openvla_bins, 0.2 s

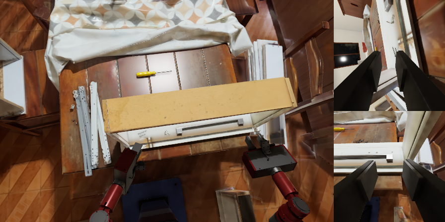R 328 108 900, -19 -61 77, 98 -16 12, 38. L -108 141 877, 30 -62 72, -14 72 68, 21. Camera 984, 7 -26 -96

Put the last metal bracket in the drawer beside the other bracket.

128 128 128 128 128 128 120 102 145 98 136 142 89 68
